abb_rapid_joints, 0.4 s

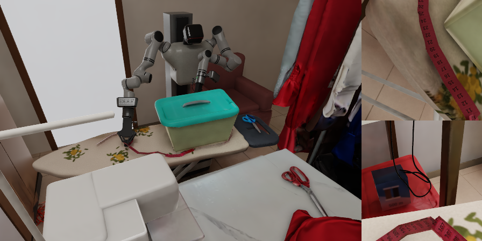R joints 25 105 -44 -64 -160 -54 164, 502 -545 6, 69 -27 -67, -36 -93 1, 1. L joints -58 -117 129 109 159 86 -300, 338 -99 50, 50 -42 -75, 33 -71 62, 1. Camera 1328 -604 644, -78 32 -53, 38 92 0
T_ROB_R: MoveAbsJ [24.9,104.9,-43.7,-64.4,-159.7,-54.5,163.5], vmax, fine, tool0;
T_ROB_R: g_MoveTo 1.2;
T_ROB_L: MoveAbsJ [-58.3,-116.9,129.2,109.1,159.3,86.5,-299.8], vmax, fine, tool0;
T_ROB_L: g_MoveTo 1.1;

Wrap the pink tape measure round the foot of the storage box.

T_ROB_R: MoveAbsJ [24.4,104.7,-44.5,-64.7,-159.4,-54.4,164.0], vmax, fine, tool0;
T_ROB_R: g_MoveTo 0.0;
T_ROB_L: MoveAbsJ [-66.3,-129.3,128.5,87.1,169.7,75.0,-313.8], vmax, fine, tool0;
T_ROB_L: g_MoveTo 0.0;
